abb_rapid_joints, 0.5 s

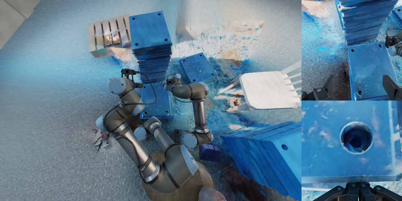R joints -72 -154 -83 -29 105 -83, 706 -49 81, 0 30 -96, 98 18 6, 1. L joints -45 -53 -109 -86 72 40, 370 272 727, 49 3 -87, 2 -100 -2, 88. Camera 75 74 1317, 29 9 -95, 12 -99 -6
T_ROB_R: MoveAbsJ [-72.0,-153.5,-82.5,-29.4,105.1,-82.9], vmax, fine, tool0;
T_ROB_R: g_MoveTo 0.6;
T_ROB_L: MoveAbsJ [-45.2,-52.9,-109.4,-85.5,72.4,40.3], vmax, fine, tool0;
T_ROB_L: g_MoveTo 87.6;

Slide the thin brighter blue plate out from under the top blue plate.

T_ROB_R: MoveAbsJ [-70.8,-153.9,-81.7,-28.5,106.1,-83.5], vmax, fine, tool0;
T_ROB_R: g_MoveTo 0.0;
